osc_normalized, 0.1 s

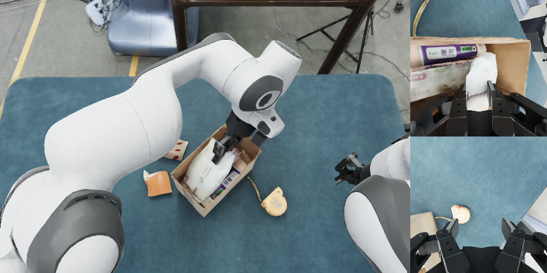R 388 -327 283, 0 0 -100, -82 -57 0, 63. L 502 -47 160, -43 37 -82, -61 55 57, 24. Camera 249 -23 888, 39 3 -92, 6 -100 -1

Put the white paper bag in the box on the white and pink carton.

[0.000, 0.000, 0.000, 0.000, 0.000, 0.000, -0.48, 0.000, 0.000, 0.000, 0.000, 0.000, 0.000, 1.00]
